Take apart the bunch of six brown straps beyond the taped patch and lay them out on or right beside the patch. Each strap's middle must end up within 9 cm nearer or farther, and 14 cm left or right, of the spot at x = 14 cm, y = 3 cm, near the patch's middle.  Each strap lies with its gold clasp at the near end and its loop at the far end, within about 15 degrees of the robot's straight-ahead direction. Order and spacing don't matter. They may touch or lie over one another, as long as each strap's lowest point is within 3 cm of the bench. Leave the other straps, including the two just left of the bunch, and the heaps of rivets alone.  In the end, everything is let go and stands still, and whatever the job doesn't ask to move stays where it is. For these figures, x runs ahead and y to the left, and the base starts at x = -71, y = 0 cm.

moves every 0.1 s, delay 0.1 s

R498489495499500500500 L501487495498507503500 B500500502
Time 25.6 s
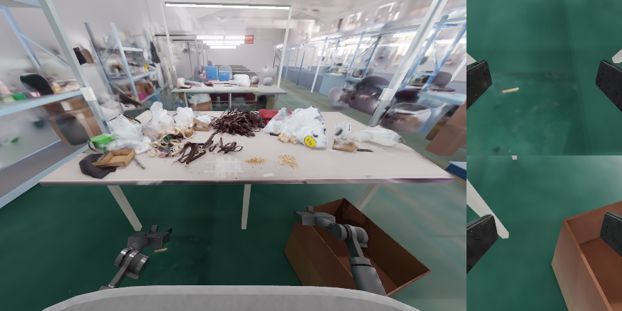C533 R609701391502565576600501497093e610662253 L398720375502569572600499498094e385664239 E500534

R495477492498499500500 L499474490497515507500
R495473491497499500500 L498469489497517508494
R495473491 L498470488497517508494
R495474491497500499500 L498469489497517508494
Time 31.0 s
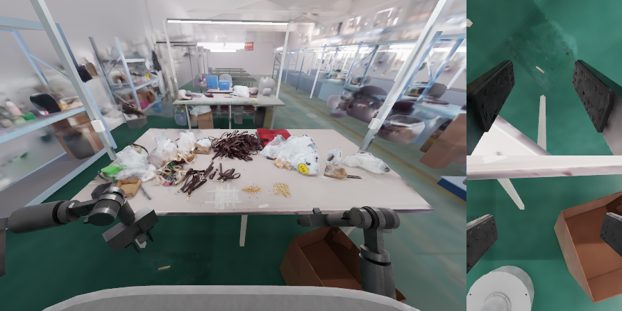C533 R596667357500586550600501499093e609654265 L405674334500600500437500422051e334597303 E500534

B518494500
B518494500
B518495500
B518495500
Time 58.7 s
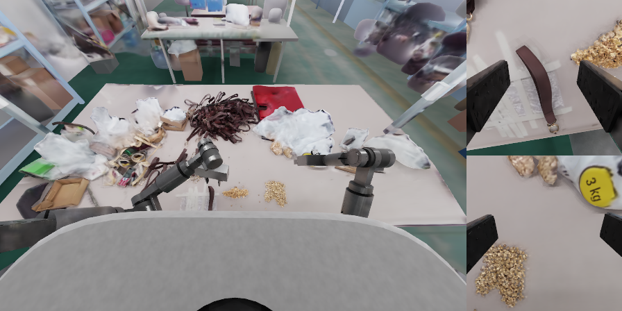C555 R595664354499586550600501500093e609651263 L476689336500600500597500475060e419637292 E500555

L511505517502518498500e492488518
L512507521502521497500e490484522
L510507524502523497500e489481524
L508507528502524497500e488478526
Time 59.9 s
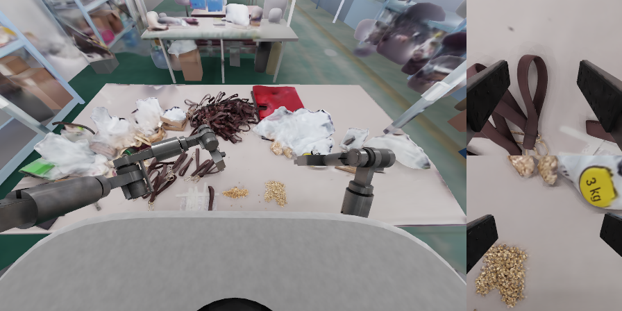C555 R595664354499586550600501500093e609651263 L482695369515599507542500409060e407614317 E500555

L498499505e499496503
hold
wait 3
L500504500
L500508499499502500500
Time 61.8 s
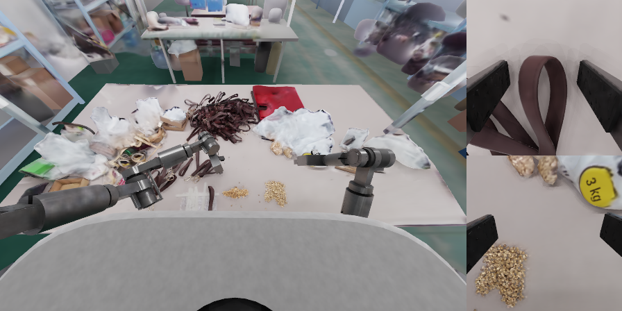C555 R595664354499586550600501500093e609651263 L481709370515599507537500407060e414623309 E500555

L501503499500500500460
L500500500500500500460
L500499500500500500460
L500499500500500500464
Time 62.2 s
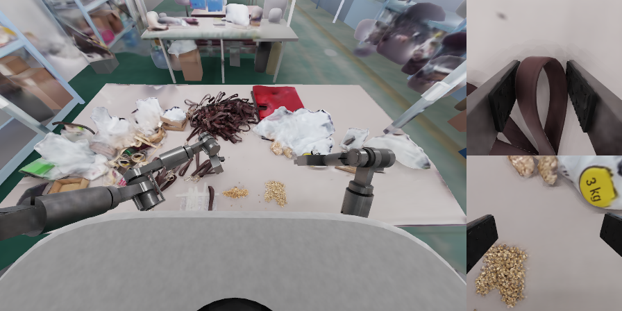C555 R595664354499586550600501500093e609651263 L481710370515599506537500407037e415624308 E500555

L500500500500500500464
L500500500500500500464
L500493500
L500487500
L500487500
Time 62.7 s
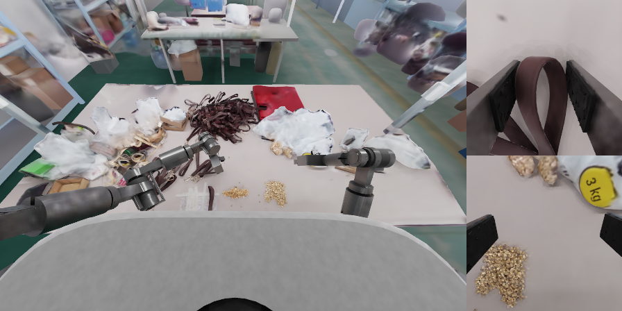C555 R595664354499586550600501500093e609651263 L482708369515599506537500407037e414624308 E500555

L500489501
L487474494500493500490
L474459487500486500490
L469467486500487500490
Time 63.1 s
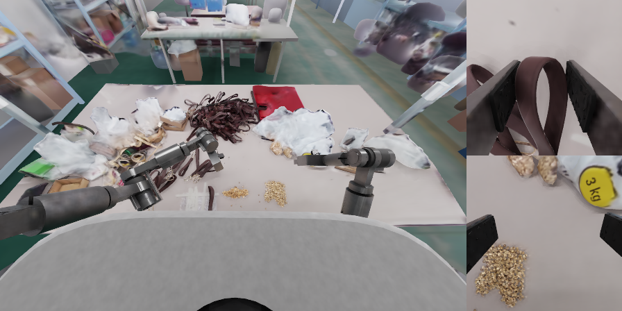C555 R595664354499586550600501500093e609651263 L477696367515599508547500412037e409625307 E500555

L473479487500490500490
L474483487500491500490e484513487
L476482487500492500490e487512487
L486490492500495500490
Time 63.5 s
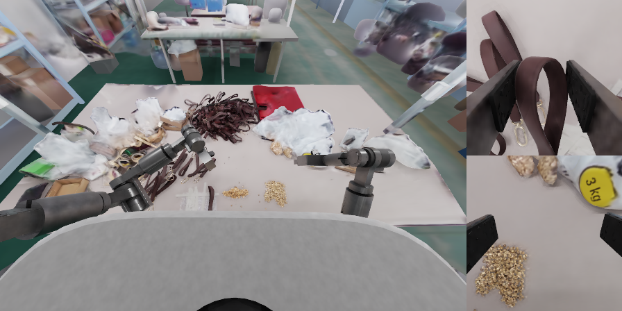C555 R595664354499586550600501500093e609651263 L466687361514598510559500419037e401630303 E500555

L496498498
hold
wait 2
L495503498500495500490e500506493
L481512491500482498490e499522472
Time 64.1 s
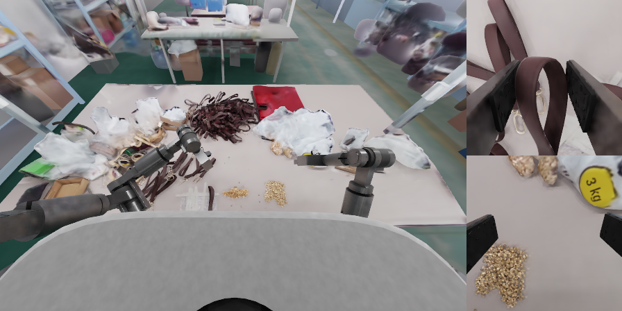C555 R595664354499586550600501500093e609651263 L463687361513599511563500422037e399635297 E500555

L461523480500467497490e498539446
L439531468499456498490e498545428
L423532460498452501490e499539423
L425527457498458503490e499528431
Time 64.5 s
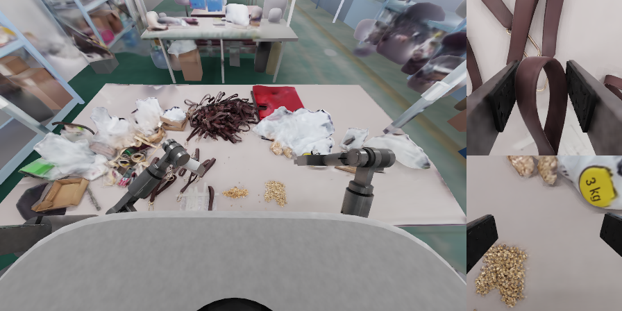C555 R595664354499586550600501500093e609651263 L444696352509598517593498464037e398646279 E500555

L448518467498473503490e499516454
L480508484499490501490e500506481
L497501497
hold
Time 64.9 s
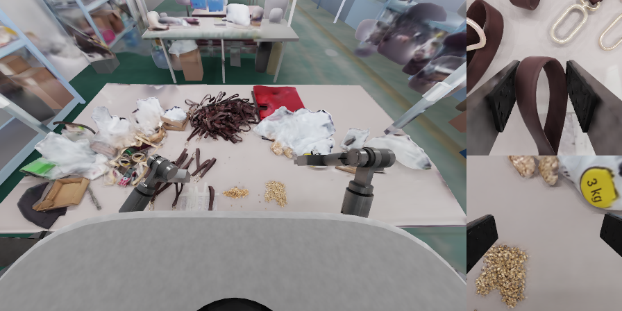C555 R595664354499586550600501500093e609651263 L426703341500599517600500497037e398653261 E500555

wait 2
L501505500
L501509500
L500511499
L500511499
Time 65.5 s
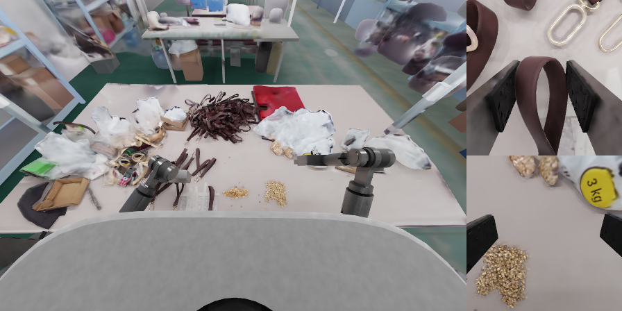C555 R595664354499586550600501500093e609651263 L427705341501598517600500497037e398654260 E500555

L501510499
L501507500
L500505500
L499504500
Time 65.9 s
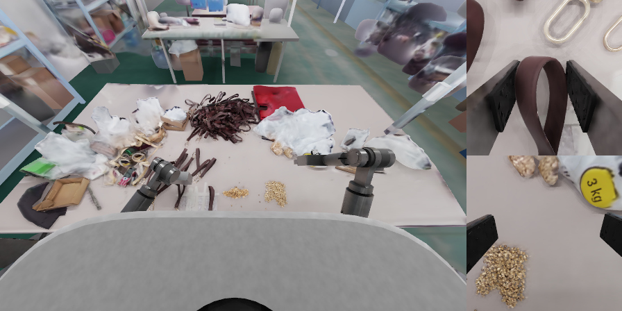C555 R595664354499586550600501500093e609651263 L427709341501599517600500496037e398654259 E500555

L499502500499500501514
L500500500500500501512
L501500500500500500507
hold
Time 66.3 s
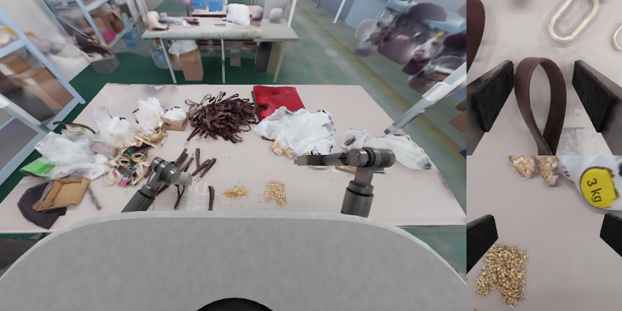C555 R595664354499586550600501500093e609651263 L426710341500599517600501497050e398654259 E500555

hold
hold
hold
L500493500
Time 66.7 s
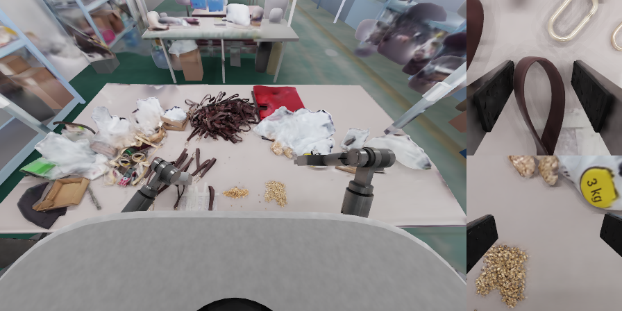C555 R595664354499586550600501500093e609651263 L426710341500599517600501497049e398654260 E500555

L500487500
L500478501
L500473500
L507471508500507500495
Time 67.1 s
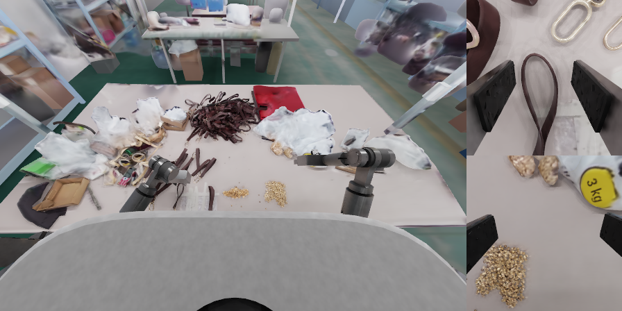C555 R595664354499586550600501500093e609651263 L426703341499599516600501497049e398653262 E500555

L514470514500514500495
L521470522501517500494
L524473525500518500495
L514485515500510500500
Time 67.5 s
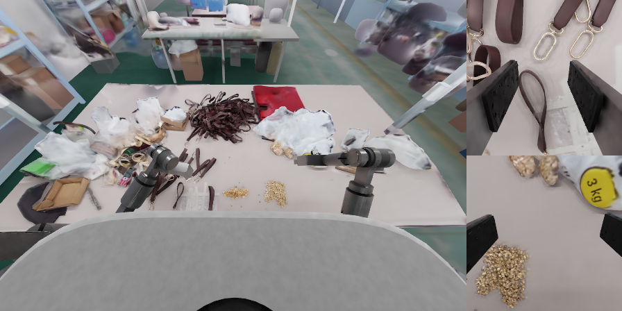C555 R595664354499586550600501500093e609651263 L433691347503599516597501476042e399649272 E500555

L504495506
hold
hold
hold
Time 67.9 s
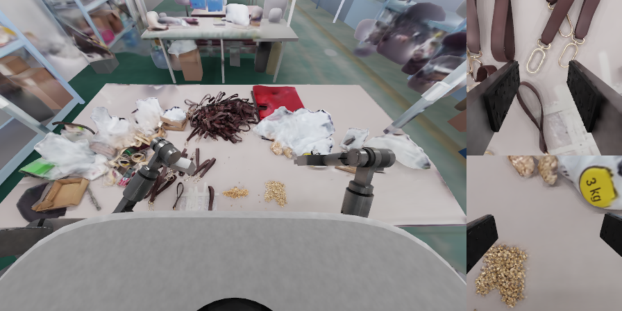C555 R595664354499586550600501500093e609651263 L435689350504599516596501471041e400647278 E500555

L502500503e501499501
L510502512500502499500e506496508
L519505523501504499500e511492515
L528506532501506499500e517487522
L534506538501507499500e522482528
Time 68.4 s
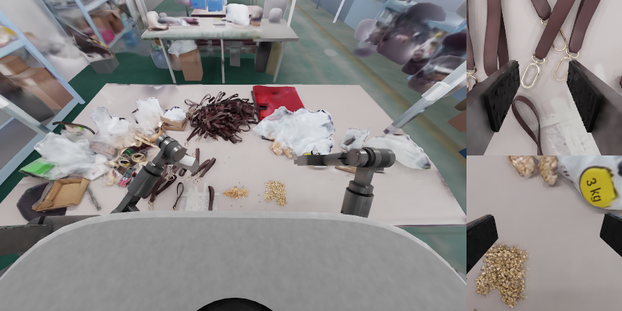C555 R595664354499586550600501500093e609651263 L442691358506599516594500465041e404643284 E500555

L538505541501508499500e525478531
L540505541501509499500e526475532
L540503539501509499500e526473531
L536503534501508500500e525473528
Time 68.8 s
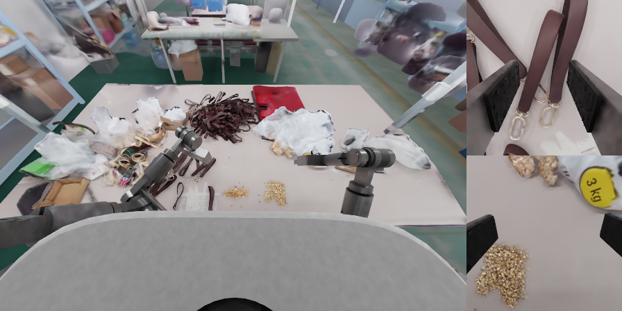C555 R595664354499586550600501500093e609651263 L459695375509598516588500453041e414634296 E500555

L532502529501507500500e523474523
L527499523501506499500e519477519
L520498516501505500500e514482513
L511498510501503500500e508489507
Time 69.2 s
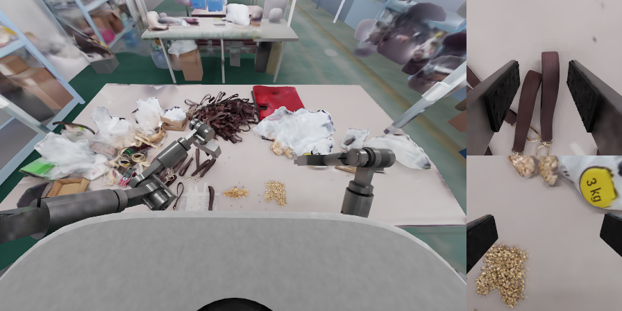C555 R595664354499586550600501500093e609651263 L470695385510598517584500445041e422626304 E500555

L505498504e503496502
hold
hold
hold
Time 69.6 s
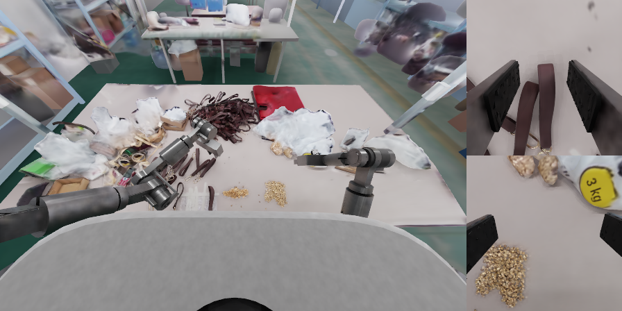C555 R595664354499586550600501500093e609651263 L471695386511598517583500444041e424624305 E500555

hold
L500503500
L501507499500501500500
L502508499500502500495
L502507499500502500495e488497506
L501509499e486496508
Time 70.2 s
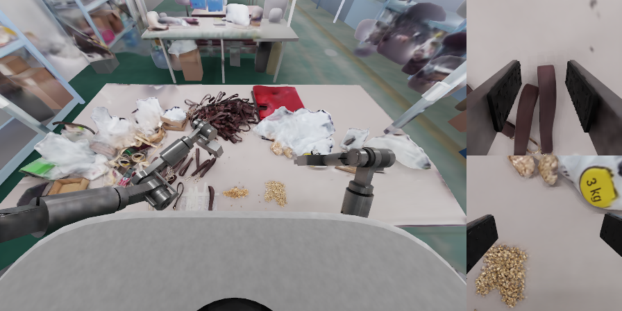C555 R595664354499586550600501500093e609651263 L474698385512598516582499443037e423624306 E500555

L499511500
L500512500
L500512500
L500512500e493497505
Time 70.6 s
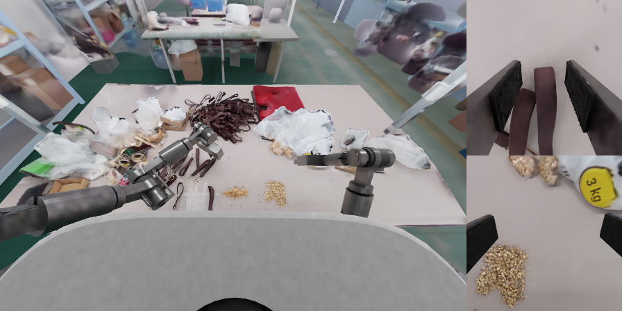C555 R595664354499586550600501500093e609651263 L472703386512598517582500443037e420623307 E500555

L500512500e492496506
L499510500
L500508500
L500506500
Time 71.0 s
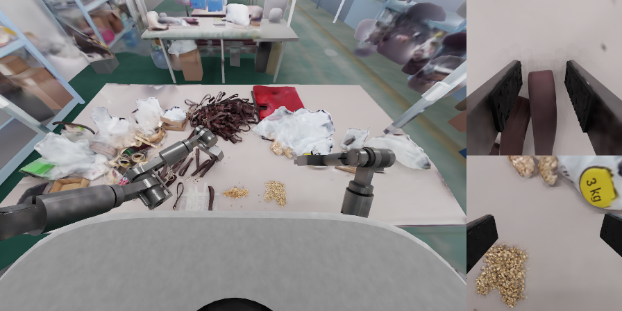C555 R595664354499586550600501500093e609651263 L472708386511598517582500443037e419622308 E500555

L500504500
L500502500500500500463e494496505
L500500500500500500463e494496505
L501499500500500500482
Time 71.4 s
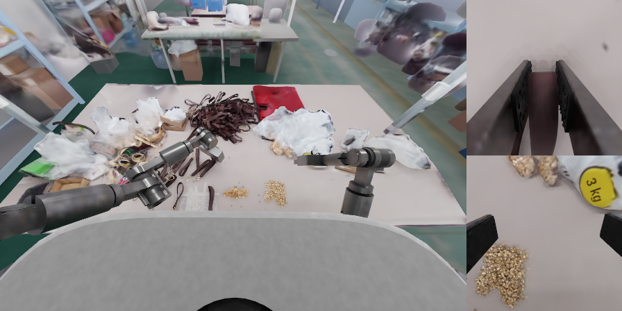C555 R595664354499586550600501500093e609651263 L473709386512598517581500442018e419622309 E500555

L500500500500500500482
L500500500500500500483
hold
L500493500
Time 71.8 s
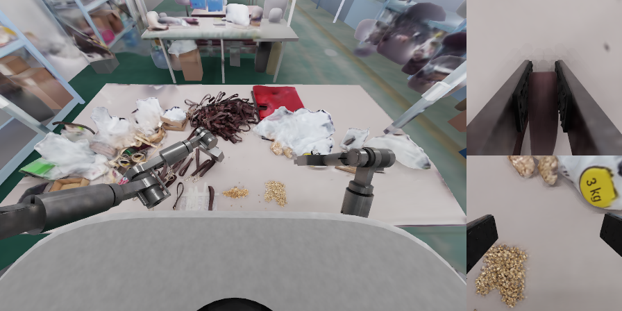C555 R595664354499586550600501500093e609651263 L473709386512598517582500442018e418621309 E500555

L500488500
L500484500
L500482500
L500481500e490493508
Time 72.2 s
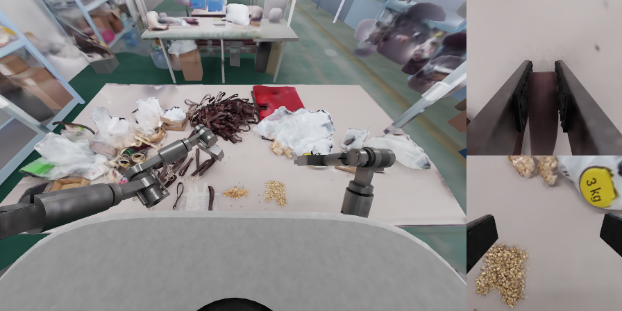C555 R595664354499586550600501500093e609651263 L473704386512598517582500442018e417621310 E500555

L500481500e488492509
L496476491500493500490
L494470482500486500490
L491473472500484501490
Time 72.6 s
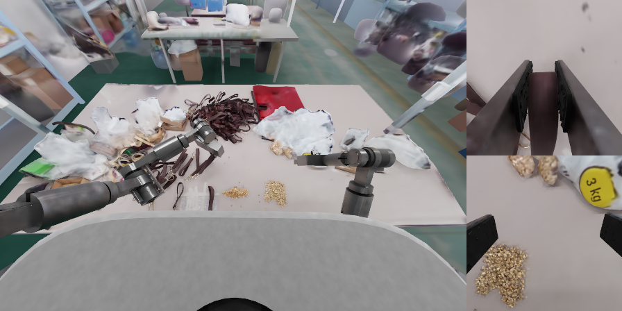C555 R595664354499586550600501500093e609651263 L472692382510598518588500452018e412622310 E500555

L490475466500483501490
L494487478500490500490
L499498495
Le496497503
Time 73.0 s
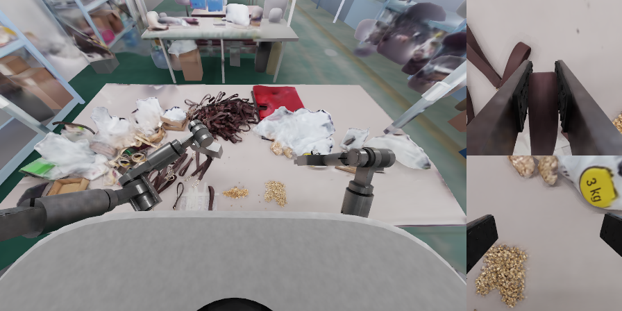C555 R595664354499586550600501500093e609651263 L469685374507598519594500466018e410627306 E500555

Le496497503
hold
hold
hold
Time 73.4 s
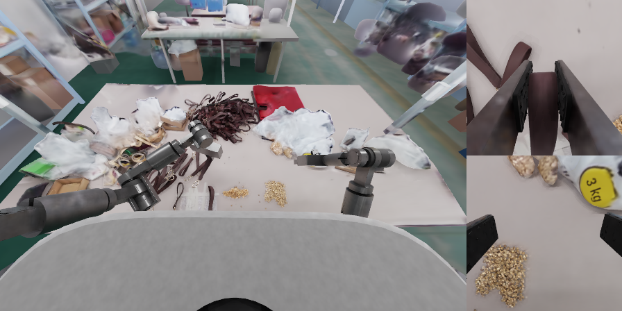C555 R595664354499586550600501500093e609651263 L469685374507598519594500466018e409629303 E500555

L499504492500498500490e500506494
L495516474500492500490e503524474
L490528454500484500490e506541451
L484531442499479500490e507545438
L482525443499479500490e507538439
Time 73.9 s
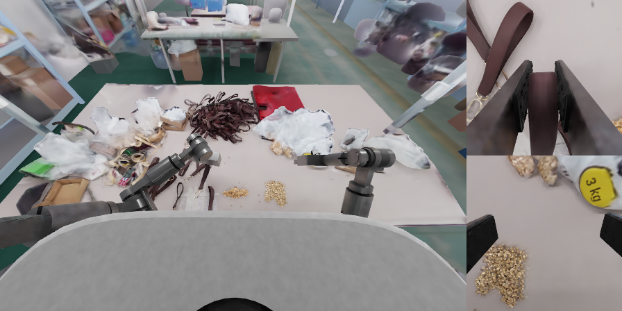C555 R595664354499586550600501500093e609651263 L464695357502598521599501487018e410639291 E500555

L486516460499485500490e504524457
L494507483499495500490e502509482
L499501497
hold
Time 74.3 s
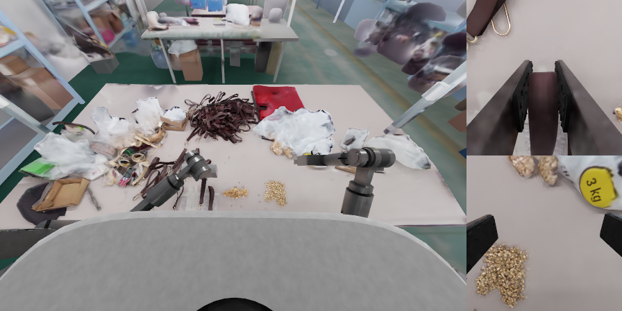C555 R595664354499586550600501500093e609651263 L461699347499598520600501500018e412647277 E500555

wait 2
L500505500
L501510500
L501511500
L500511499501499500490e491500502
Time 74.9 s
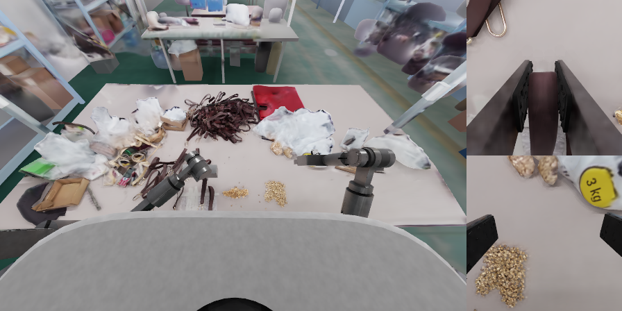C555 R595664354499586550600501500093e609651263 L462701348500598520600500499018e411647277 E500555

L500511499e489499503
L499512500
L500509500
L500507500
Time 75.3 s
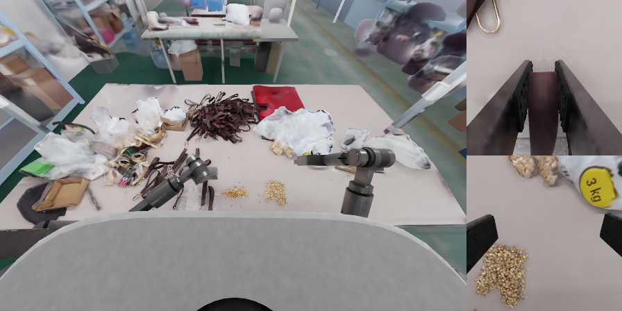C555 R595664354499586550600501500093e609651263 L462706348500598521600500501018e409647277 E500555

L500506500
L500504500
L500502500500500500514
L500500500500500500512
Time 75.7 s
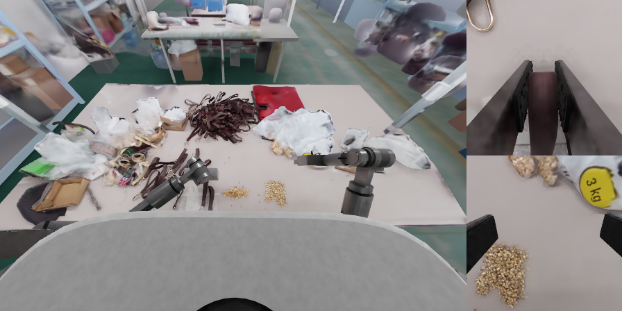C555 R595664354499586550600501500093e609651263 L462708348500598521600500500021e409648277 E500555

L500500500500500500505
hold
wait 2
L500493500
L500487500
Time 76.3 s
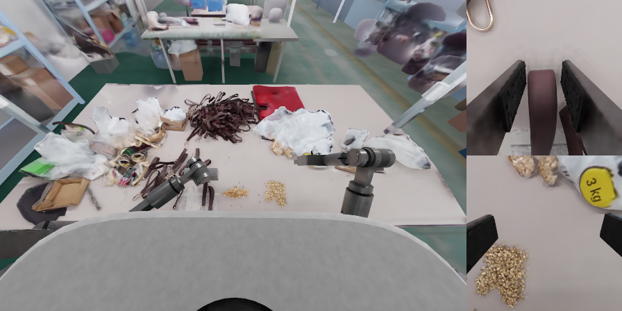C555 R595664354499586550600501500093e609651263 L462708348500598521600500501030e409648277 E500555

L500484499
L500482500e497495509
L500482500e498495510
L500482501
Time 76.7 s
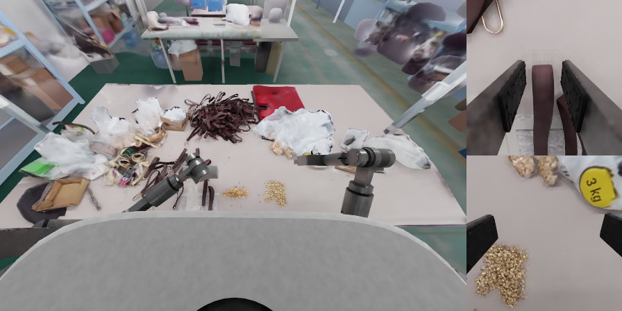C555 R595664354499586550600501500093e609651263 L462701347500598521600500501030e409646279 E500555

L499480508500507500504
L499477514500514500500
L497478522500517500507
L496480527500518500505
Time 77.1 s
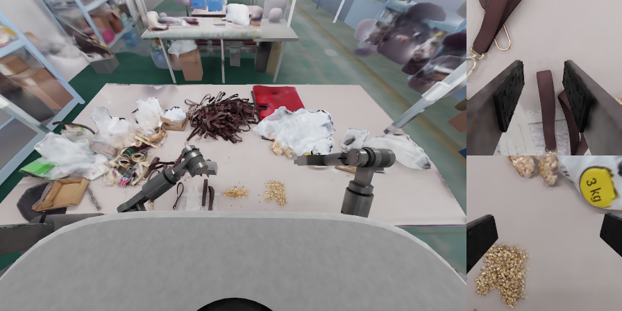C555 R595664354499586550600501500093e609651263 L462693351503598520599500486035e407643285 E500555

L498488516500509500500
L499496505
hold
hold
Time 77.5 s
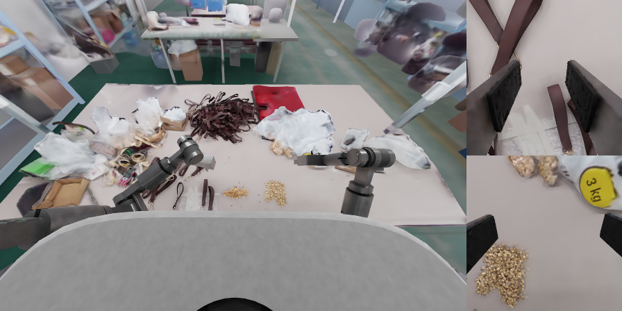C555 R595664354499586550600501500093e609651263 L460688357505598520597500475039e403638293 E500555

hold
L502501502500503500500e498497503
L505504508499511501500e494490513
L507508515498518502500e490481524
L505511522498522502500e485472532
L499511525497523502500e483467535
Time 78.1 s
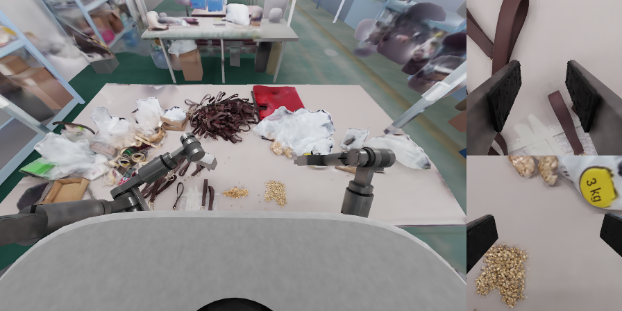C555 R595664354499586550600501500093e609651263 L463692362508598516588501452039e400631301 E500555

L491509528497521502500e483464535
L487505528498516501500e485466529
L486502524499511500500e488472522
L491499516500506500500e492482513
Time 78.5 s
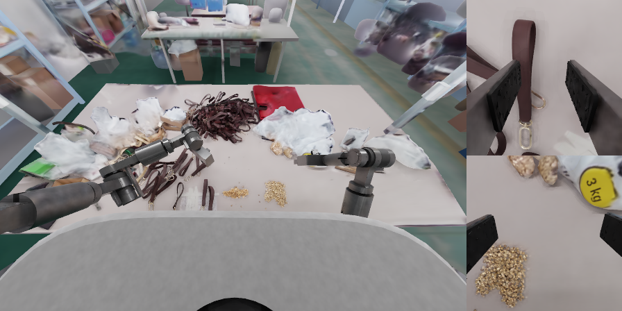C555 R595664354499586550600501500093e609651263 L459696373509599510572500430039e394620312 E500555

L495499507e497492505
L499499502
hold
hold
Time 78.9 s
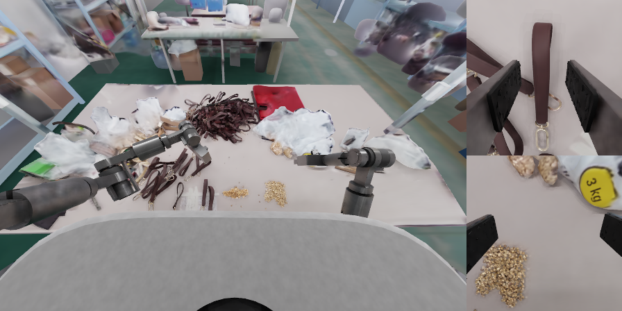C555 R595664354499586550600501500093e609651263 L457696375509599510571501429039e393617314 E500555

hold
L501503502
L502507504
L503507504499500499500e514511492
L503507504e517514490
L503510501
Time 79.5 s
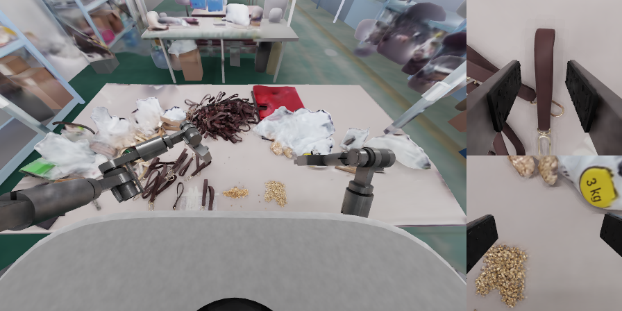C555 R595664354499586550600501500093e609651263 L458699377510599509571500429039e396619313 E500555

L501509500
L500508500
L500509500e508509492
L500509500e509510492
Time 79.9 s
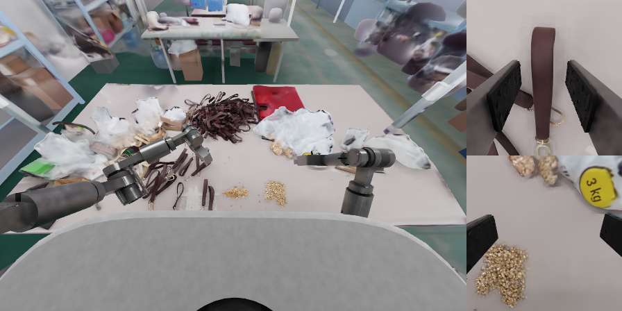C555 R595664354499586550600501500093e609651263 L458702377510599509571500429039e398621312 E500555

L501510499
L501508500
L500508500
L500507500
